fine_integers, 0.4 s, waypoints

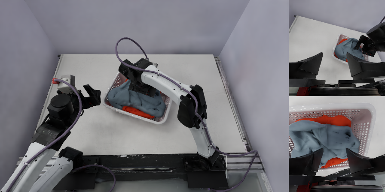R 338 -18 137, 42 -25 -87, -41 -91 7, 83. L 262 230 249, 96 -13 -26, -4 -95 31, 88. Camera -124 5 858, 52 -3 -85, -2 -100 2
33797,-1832,13732,28278,-5771,7109,8321,26214,22990,24919,22774,2235,17146,8800

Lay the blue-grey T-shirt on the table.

35234,-558,10815,29493,-6052,8265,8436,26218,22988,24943,22766,2230,17154,8800
